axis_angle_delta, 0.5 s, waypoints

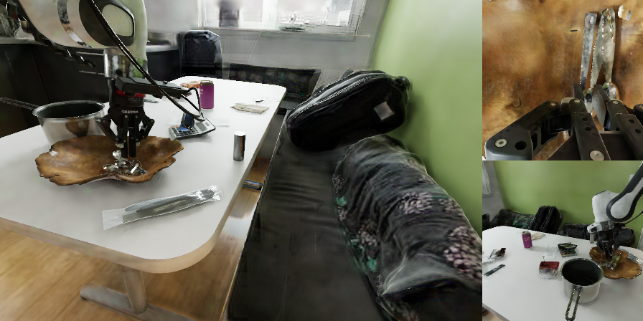R 497 35 50, -22 -13 -97, -98 3 21, 17. Camera 260 -494 331, 70 53 -49, 63 -78 6

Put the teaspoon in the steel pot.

position: -0.1 -0.1 -1.5; rotation: -0.54 -0.49 -0.69 0.3; gripper: 1.7
